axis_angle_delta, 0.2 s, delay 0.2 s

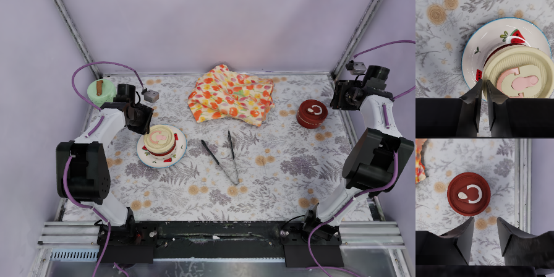R 439 -453 170, 72 0 -70, -1 -100 -1, 39. L 368 269 106, 46 -23 -86, -44 -90 1, 8. Camera -176 19 937, 52 2 -86, 0 -100 -2

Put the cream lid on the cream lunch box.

right position: -2.8 0.5 -0.3; rotation: -0.02 0.92 0.39 2.9; gripper: 4.0
left position: 0.0 -0.2 -0.3; rotation: -0.33 -0.41 -0.85 0.6; gripper: 0.0
